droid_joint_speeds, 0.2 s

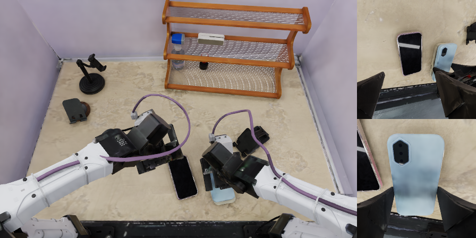R joints 46 76 38 -33 11 34, 174 -139 45, 35 10 -93, 19 -98 -4, 75. L joints -48 85 64 -42 -6 -65, 219 34 132, 36 -27 -89, 23 -90 36, 92. Camera -2 -17 802, 48 2 -88, 0 -100 -2

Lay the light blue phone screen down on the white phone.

[-0.02, 0.01, 0.00, 0.01, -0.02, -0.01, 0.46, 0.00, 0.00, 0.00, -0.02, -0.02, -0.02, 0.00]
